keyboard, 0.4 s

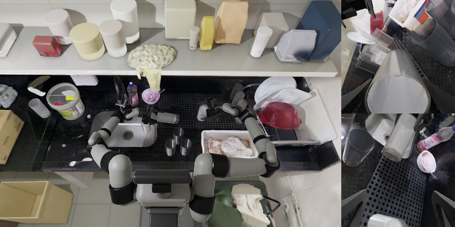R 169 998 626, -83 53 16, -24 -60 76, 82. L -59 1068 629, 96 25 -11, -26 76 -60, 62. Camera 1235, 0 85 52, 100 0 0

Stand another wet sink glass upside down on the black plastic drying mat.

R> a6 r16 s19 k2 e1 j16 L> d54 r44 s12 k2 e1 l15 x40
